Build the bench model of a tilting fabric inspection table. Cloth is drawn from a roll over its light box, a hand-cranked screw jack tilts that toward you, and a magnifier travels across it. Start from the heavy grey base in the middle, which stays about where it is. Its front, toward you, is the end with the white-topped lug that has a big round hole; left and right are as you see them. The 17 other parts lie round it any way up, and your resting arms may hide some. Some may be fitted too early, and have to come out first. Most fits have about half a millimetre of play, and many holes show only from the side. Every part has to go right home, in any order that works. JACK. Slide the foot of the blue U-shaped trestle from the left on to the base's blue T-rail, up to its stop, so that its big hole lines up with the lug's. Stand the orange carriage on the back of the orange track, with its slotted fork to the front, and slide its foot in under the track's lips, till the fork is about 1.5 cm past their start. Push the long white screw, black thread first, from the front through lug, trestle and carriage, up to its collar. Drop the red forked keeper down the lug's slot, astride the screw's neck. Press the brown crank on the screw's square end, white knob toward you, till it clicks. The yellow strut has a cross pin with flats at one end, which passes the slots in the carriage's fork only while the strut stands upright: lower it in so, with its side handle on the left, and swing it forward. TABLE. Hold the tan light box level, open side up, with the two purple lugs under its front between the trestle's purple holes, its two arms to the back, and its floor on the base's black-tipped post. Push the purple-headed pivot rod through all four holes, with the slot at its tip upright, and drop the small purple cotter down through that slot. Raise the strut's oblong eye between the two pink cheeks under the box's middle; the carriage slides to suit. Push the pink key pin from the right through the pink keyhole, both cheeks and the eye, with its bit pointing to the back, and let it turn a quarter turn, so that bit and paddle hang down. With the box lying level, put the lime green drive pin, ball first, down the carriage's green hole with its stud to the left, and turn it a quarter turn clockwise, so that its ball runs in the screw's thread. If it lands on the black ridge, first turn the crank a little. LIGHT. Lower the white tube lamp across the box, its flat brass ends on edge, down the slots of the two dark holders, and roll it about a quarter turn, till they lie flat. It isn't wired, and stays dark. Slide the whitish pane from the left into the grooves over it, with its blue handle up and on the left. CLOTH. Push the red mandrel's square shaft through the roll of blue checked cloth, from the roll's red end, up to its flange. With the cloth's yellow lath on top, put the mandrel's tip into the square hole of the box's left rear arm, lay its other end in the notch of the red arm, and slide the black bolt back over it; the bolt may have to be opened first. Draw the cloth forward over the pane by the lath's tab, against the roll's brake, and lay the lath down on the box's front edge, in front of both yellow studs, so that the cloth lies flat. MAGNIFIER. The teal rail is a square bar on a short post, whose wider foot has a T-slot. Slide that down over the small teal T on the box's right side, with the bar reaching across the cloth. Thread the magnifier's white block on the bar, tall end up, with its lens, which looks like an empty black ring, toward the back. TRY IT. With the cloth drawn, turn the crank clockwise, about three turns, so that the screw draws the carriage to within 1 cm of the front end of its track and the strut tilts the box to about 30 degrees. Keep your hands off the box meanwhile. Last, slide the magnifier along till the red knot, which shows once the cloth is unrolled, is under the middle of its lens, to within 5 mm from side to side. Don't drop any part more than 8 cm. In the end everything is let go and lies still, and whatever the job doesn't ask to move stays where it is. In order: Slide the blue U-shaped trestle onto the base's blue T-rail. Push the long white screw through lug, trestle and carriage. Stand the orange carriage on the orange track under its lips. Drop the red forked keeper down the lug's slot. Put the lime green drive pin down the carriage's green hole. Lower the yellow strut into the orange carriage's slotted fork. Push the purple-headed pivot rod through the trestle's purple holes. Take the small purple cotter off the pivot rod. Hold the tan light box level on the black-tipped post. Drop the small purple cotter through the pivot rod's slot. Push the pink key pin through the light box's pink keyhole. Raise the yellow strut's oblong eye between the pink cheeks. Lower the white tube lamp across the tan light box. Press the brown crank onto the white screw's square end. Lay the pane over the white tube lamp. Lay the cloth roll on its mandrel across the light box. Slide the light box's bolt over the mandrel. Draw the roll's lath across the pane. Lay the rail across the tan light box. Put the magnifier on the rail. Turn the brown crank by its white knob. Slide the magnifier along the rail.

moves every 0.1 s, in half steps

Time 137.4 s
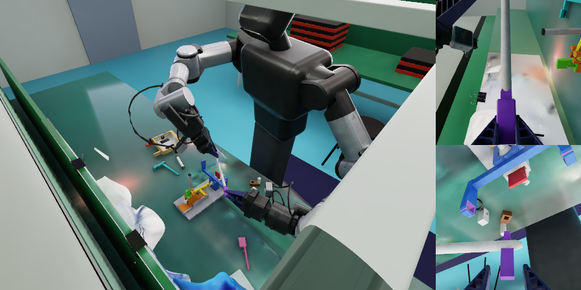C540 R500659424542590509482498598030e472589479 L506664382417500556500600500016e613635380

R502504501502500501469
R500504500502500501469
R500502500502500501484
R499502502500500500490
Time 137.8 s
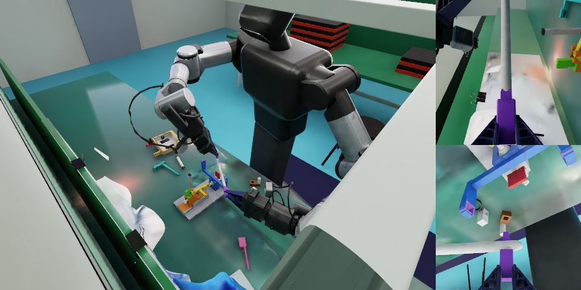C540 R500659424542590510482498598011e472588479 L506664382417500556500600500016e613635380

R500502500500500500490
R500502500500500500490
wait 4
R500490500
R500480500
R500472500
R500470500
R501470498
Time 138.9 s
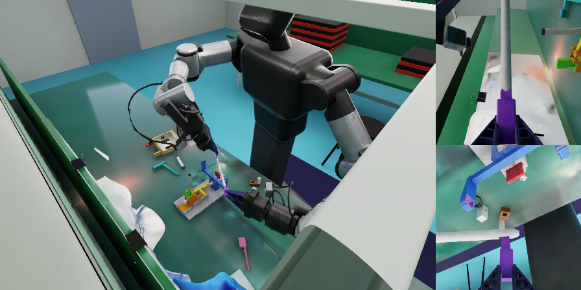C540 R500655424542590510482497598011e471586479 L506664382417500556500600500016e613635380

R501472498
R501482498
R501492498
R503494499
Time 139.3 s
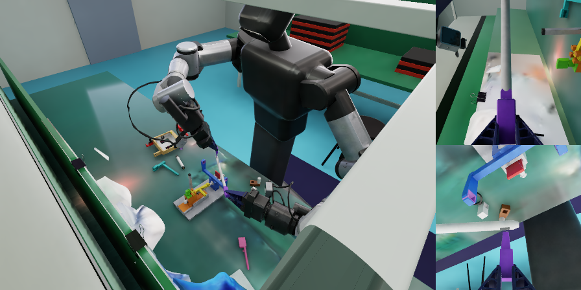C540 R500653424541590510482498598011e471585479 L506664382417500556500600500016e613635380

R503494499
R503496499
R500496500
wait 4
R482506510498498506490
R465512518494494513490
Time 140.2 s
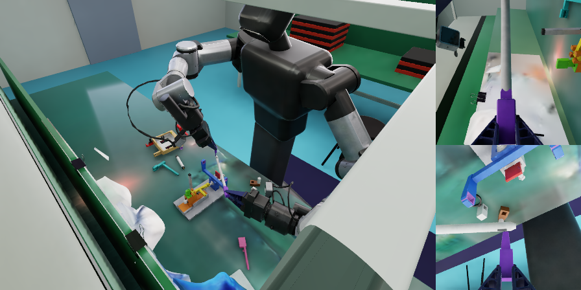C540 R497653425539592509481499598011e470584481 L506664382417500556500600500016e613635380

R450520527492492521490
R445524534489490524490
R456522531493492519490
R462526533492490521490
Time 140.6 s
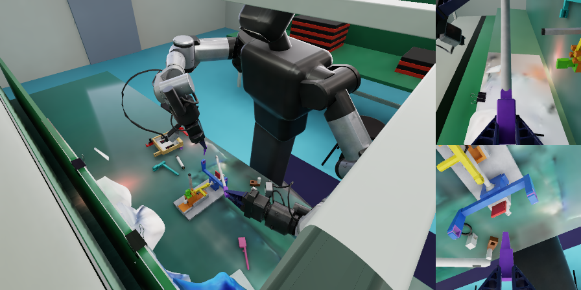C540 R487657431523597504475502597011e466582490 L506664382417500556500600500016e613635380

R456534539487488525490
R471526531492492516490
R481534533492492516490
R477544540485488524490
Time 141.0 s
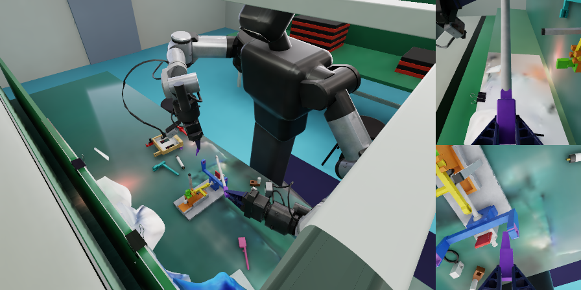C540 R479663437507600496468506595011e463581501 L506664382417500556500600500016e613635380

R488534537492492516490
R502536534490492515490
R498550537484488521490
R506544539491490514490e497524546
